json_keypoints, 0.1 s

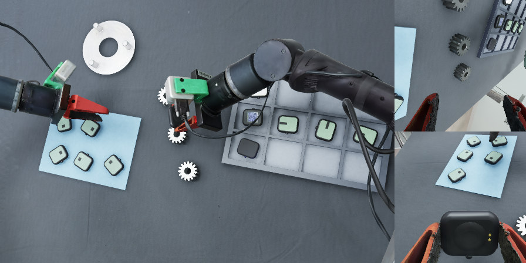R 438 -34 148, -25 82 -51, 97 17 -20, 43. L 449 141 141, -13 -76 -64, 11 -65 75, 53. Camera 298 -215 852, 15 21 -97, 0 -98 -21
{"right": {"points": [468.5, -132.9, 209.4, 408.0, -39.4, 154.7, 469.0, -28.5, 142.3]}, "left": {"points": [464.5, 231.9, 217.1, 453.3, 116.9, 168.3, 445.2, 164.1, 113.3]}}

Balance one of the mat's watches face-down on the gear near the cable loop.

{"right": {"points": [463.8, -97.2, 231.0, 411.0, -25.7, 146.7, 458.9, -16.7, 138.7]}, "left": {"points": [469.2, 260.8, 229.8, 460.9, 165.4, 148.6, 453.4, 228.1, 109.6]}}
